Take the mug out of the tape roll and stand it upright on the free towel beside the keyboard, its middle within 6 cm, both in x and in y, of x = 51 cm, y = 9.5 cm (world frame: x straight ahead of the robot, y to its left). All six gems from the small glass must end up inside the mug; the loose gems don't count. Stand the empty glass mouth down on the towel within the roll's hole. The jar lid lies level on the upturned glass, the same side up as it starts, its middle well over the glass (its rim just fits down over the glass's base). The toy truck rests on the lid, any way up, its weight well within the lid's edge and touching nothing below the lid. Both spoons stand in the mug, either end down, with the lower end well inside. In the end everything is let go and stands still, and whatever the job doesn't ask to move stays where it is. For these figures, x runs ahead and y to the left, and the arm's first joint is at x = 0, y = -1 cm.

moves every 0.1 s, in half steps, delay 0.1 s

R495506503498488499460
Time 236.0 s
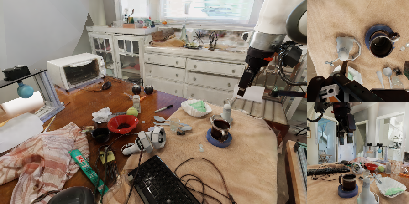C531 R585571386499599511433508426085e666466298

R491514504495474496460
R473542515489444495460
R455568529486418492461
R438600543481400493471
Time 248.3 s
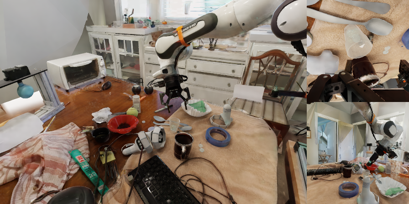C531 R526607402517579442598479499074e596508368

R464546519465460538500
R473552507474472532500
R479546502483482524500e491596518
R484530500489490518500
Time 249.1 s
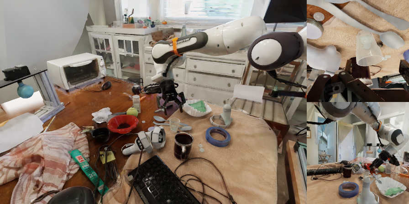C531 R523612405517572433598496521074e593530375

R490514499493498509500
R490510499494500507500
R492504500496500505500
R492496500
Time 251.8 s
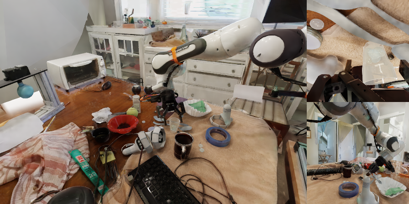C531 R523623398516571431598499521074e593527374

R506496493e513482506
R502494499
R503496503499498504460
R501498502499498502460
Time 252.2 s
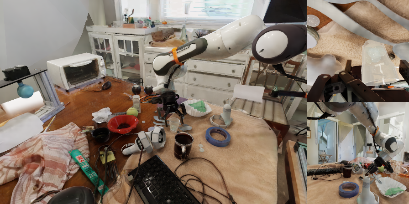C531 R524623395516570431598499521072e594525374

R501500502499498502460
R499500502501498502460
R499500502501500502460
R499500502499500502460
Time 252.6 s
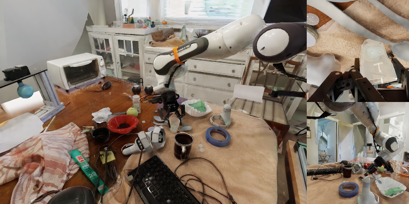C531 R524623396515570431598500522051e594524375

R499500502500500500460
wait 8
R500484500
R500466500
R501442498509502496490
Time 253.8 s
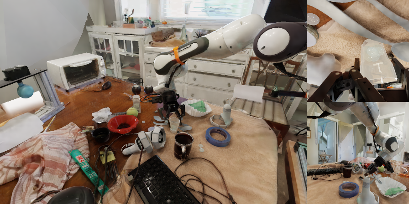C531 R524623396515571431598500522051e595523375

R502422492517506492490
R513416475536516483490
R520422458554524476490
R535432441566532473490
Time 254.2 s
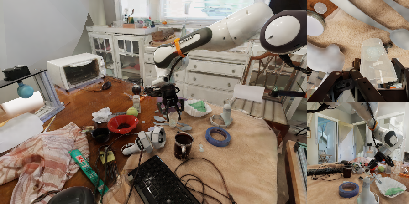C531 R522615397514577437598497518051e596514371

R548440430570534472490
R562450426573538475490
R568458428574542479490
R569466430575544485490
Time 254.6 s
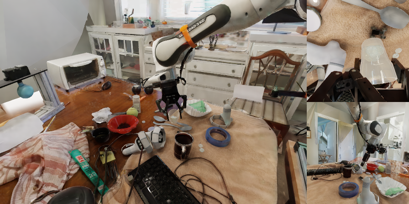C531 R522607389517592465598481499051e600491356

R566468433574546489490
R561472438574546496490
R554476440572546501490
R545484450569544507490
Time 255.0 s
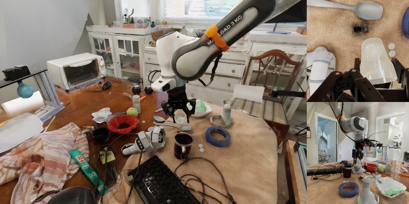C531 R528604380520598498594480472051e607477340

R539492457563540511490
R528498473549532511490
R521504485534526512490
R511500499520518510490
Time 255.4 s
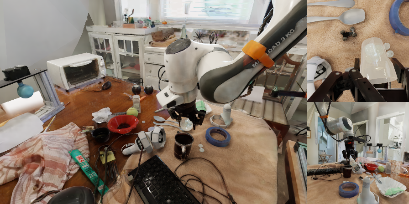C531 R532604373521595523589492454051e611471331

R506496508510514509490
R502492509506510508490
R500490508505508505490
R499490504505506505490
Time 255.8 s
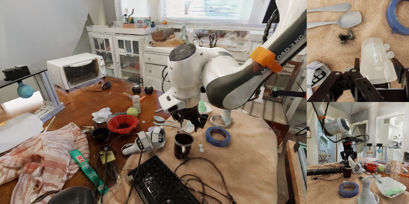C531 R534606373520594529586497449051e612471329

R499490504505504505490
R499492502503504505490
R500494500
hold
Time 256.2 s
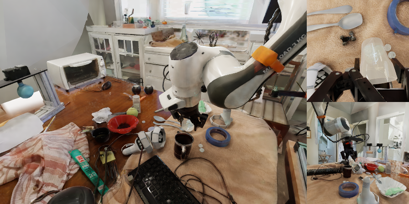C531 R534605373519594530585500447051e613470329

hold
hold
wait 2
R500502500506502493490
R500502500511504489490
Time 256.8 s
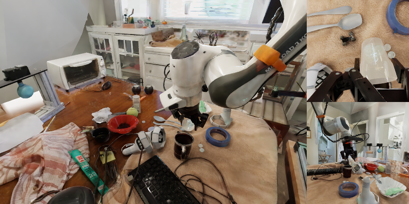C531 R534604373518594530585500447051e613470328

R501502498525510478490
R497504497535514470490
R488506499543514466490
R481510501545512465490
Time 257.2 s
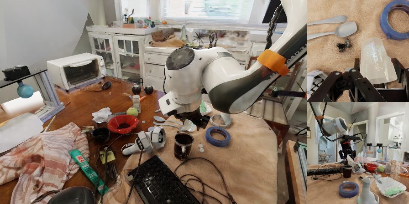C531 R536603372528587540582500443051e610471327

R478512504545510467490
R479514507542508470490
R479512509539506473490
R481508509536504475490
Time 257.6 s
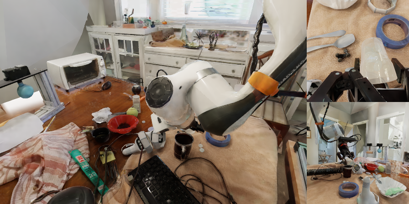C531 R536603371541572557580501441051e600477324

R483506508534504474490
R484504506534504474490
R482502503534504474490
R483502502534504474490
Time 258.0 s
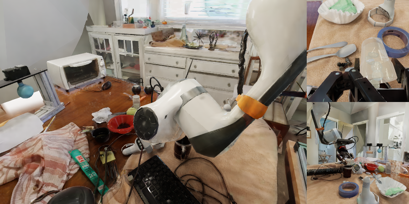C531 R535603371548556567580502441051e591483321

R484502500534504476490
R484504498536504477490
R484504498536504477490
R485504496536504475490
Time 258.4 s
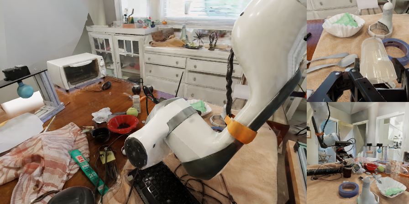C531 R534602371553539575581504441051e584490317

R485506496531504478490
R485508496526504480490
R488508497516504486490
R490506499511504491490
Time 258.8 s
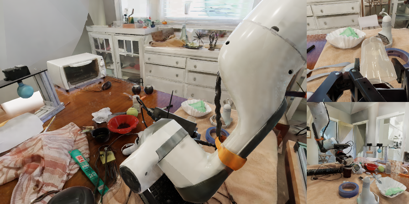C531 R534601371556523580581505442051e578498314

R494504500506506493490
R496502501504506495490
R496504499504504495490
R499506498504504495490
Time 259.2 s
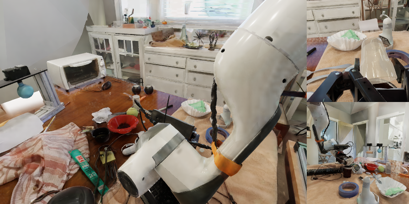C531 R533601371556520580581506442051e576500313

R499508496502504494490
R499508496
R499506496
R499502496
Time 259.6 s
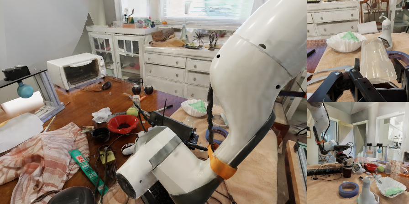C531 R533602371558518580580505441051e575503313

R499500496
R501498496
R503498497
R505500497
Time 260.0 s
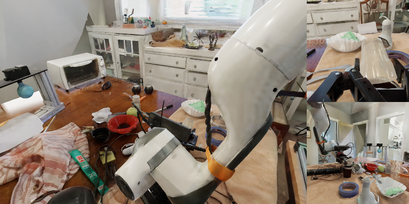C531 R532602371558517580580505441051e575504313

R504500499
R504498501
hold
hold
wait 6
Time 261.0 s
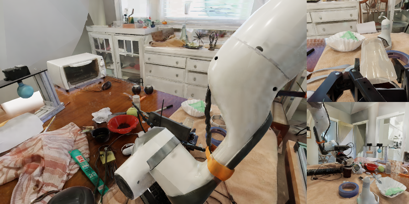C531 R532602371558518579580504440051e575503313

hold
hold
hold
hold
hold
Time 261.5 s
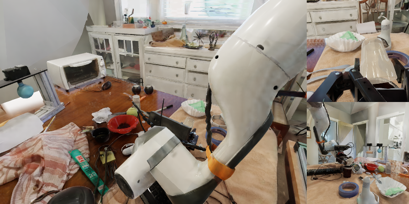C531 R532602371558518579580504440051e575503313

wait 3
R500486500498498501490
R501468498497498503490
R520460487483496508490
R540456476469492514490
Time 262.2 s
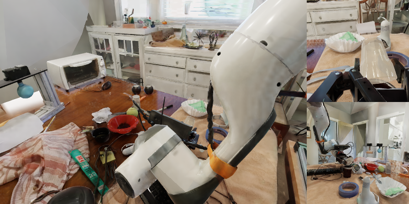C531 R533600370558519579580504440051e577500313

R579482455453488520490
R612502440441484525490
R633530433438480528490
R643550432440478529490
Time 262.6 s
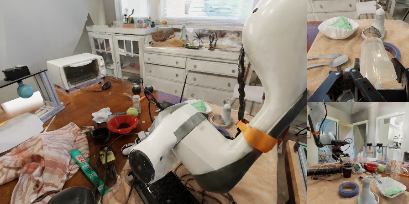C531 R540600363551542575583499444051e589485316

R640572435444476528490
R634586437449476527490
R610598448456478523490
R586602460463480523490
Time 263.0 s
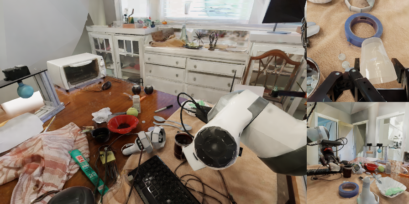C531 R557610354538566565588496453051e608471318

R550588478474486518490
R524574490482492514490
R502552501492496508490
R488542507496498505490
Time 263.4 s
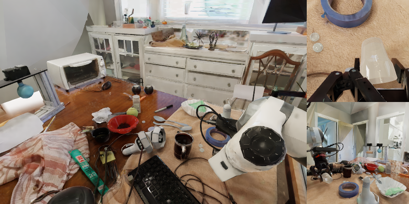C531 R570623347526579555592497461051e613469320

R485532508
R483524510
R482518512
R480514511
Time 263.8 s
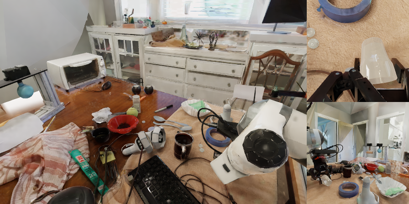C531 R571627347525581554593497462051e611470320

R480514513
R480514513
R482514512
R488512507
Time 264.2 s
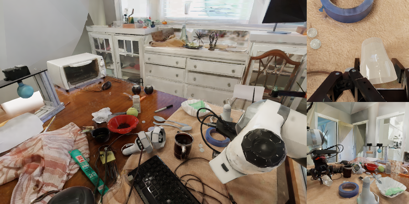C531 R569627348524581554593498462051e611470321

R493508502
R496504499
R498504499500500500516
R498504499500500500516
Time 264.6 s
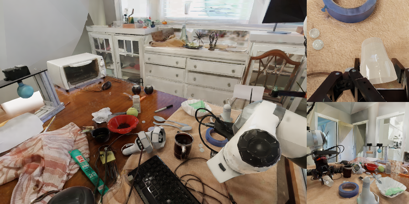C531 R568628348524581554593498462051e609471321

R499504498500500500516
R501502498500500500509
hold
R501496498
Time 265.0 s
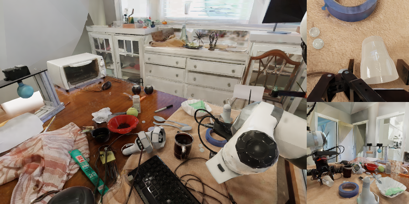C531 R568629349524581554592498462066e608471321

R501494498
R501494498
R501494498
R501494498
R501494498
R502494501
R502494501
R502494501
R504496501
R504496501
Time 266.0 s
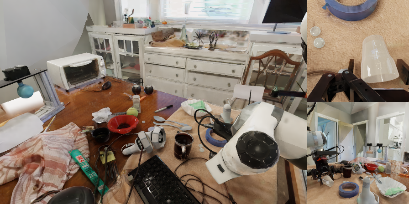C531 R568629348524581554593498462066e608471321

R506498500
R506498500
R504500499
hold
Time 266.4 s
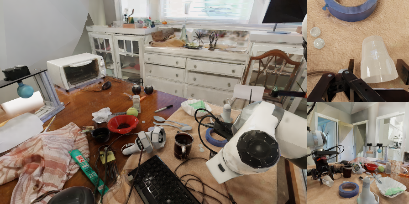C531 R568629348524581554593499462066e609471321

hold
R500496500491500502500
R500494500484500506500
R501490502461498512500
R503488505443498517500
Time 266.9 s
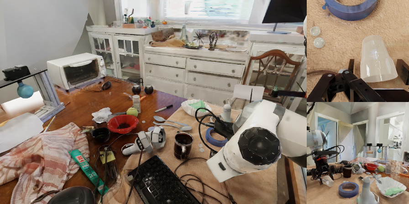C531 R568629348522583551593499462066e611470322

R507484512429496524500
R508480517422496526500
R508482517421494530500
R505486512420492534500
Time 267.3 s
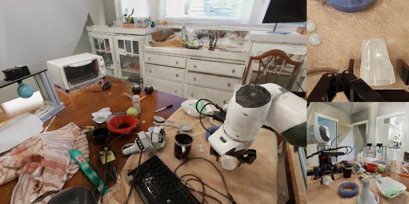C531 R568627348513597520592495462066e620467326

R502490509415490539500
R499494510407490543500
R499496512397490550500e489516563
R497498510387492556500e476530595
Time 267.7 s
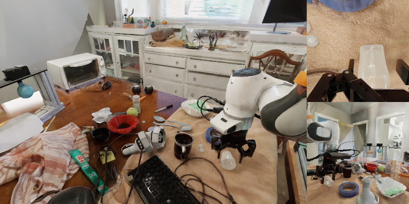C531 R569626349507600497593492464066e624466327

R482496505384492559500e465544619
R463498504385494564500e454558643
R451502505402498562500e450564644
R446510514425500554500e449566637
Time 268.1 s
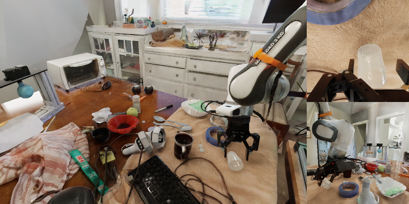C531 R575624348494589455595490469066e624467334

R455520519455500535500
R464524511476498518500
R467518499487496511500
R468514497492496508500
